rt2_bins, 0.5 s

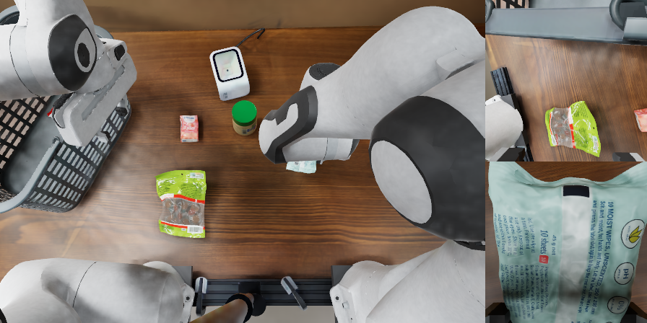R 323 -111 71, -23 2 -97, -22 -98 3, 64. L 324 294 278, -34 -6 -94, 91 -29 -30, 58. Camera 26 26 902, 32 2 -95, 0 -100 -2

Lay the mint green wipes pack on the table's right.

0 145 85 128 128 129 137 62 118 102 89 141 140 138 62
